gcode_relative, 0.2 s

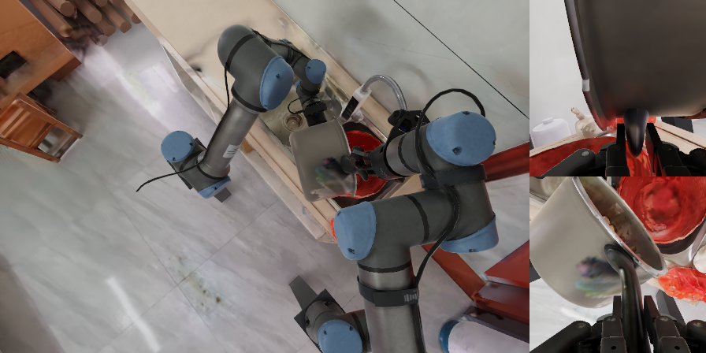R 318 -60 1167, 0 15 -99, 41 -90 -14, 21. L 420 58 830, -43 -90 7, -89 41 -21, 20. Camera 27 -29 1819, 14 17 -97, 76 -65 0

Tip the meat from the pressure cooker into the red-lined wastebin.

T1 G91 G1 X1.8 Y-1.4 Z-0.6 A0.3 B0.7 C0.1 S0.3
T2 G91 G1 X-1.5 Y0.0 Z-0.9 A0.1 B0.7 C-0.3 S0.0
